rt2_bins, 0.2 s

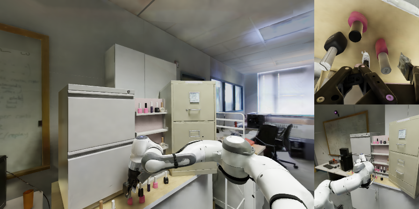R 711 110 55, 22 10 -97, -36 93 1, 55. Camera 35 452 573, 77 -63 1, -63 -77 -1

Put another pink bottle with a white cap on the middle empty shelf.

0 128 129 143 132 120 115 97
